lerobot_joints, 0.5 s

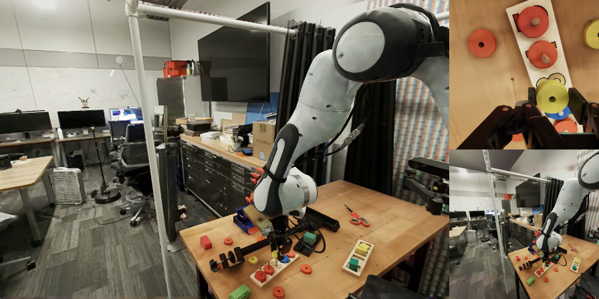R joints 1 24 -13 -139 13 162 93, 463 -117 70, -3 0 -100, 90 -44 -2, 35. Camera 125 468 606, 69 -69 -24, -71 -70 -2
{"j1.pos": 1.1, "j2.pos": 24.5, "j3.pos": -12.7, "j4.pos": -138.7, "j5.pos": 13.1, "j6.pos": 161.6, "j7.pos": 93.3, "grip.pos": 43}

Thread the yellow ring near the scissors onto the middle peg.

{"j1.pos": -0.7, "j2.pos": 27.8, "j3.pos": -10.7, "j4.pos": -137.3, "j5.pos": 14.6, "j6.pos": 164.8, "j7.pos": 92.4, "grip.pos": 0}
